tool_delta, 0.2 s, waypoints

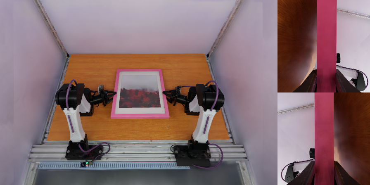R 174 900 516, -91 12 40, 2 97 -24, 20. L -152 900 512, 91 10 39, 1 -97 23, 21. Camera 967, 1 86 51, 100 -1 0

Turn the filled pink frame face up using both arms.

R502496499501501503480 L503502503501503496479
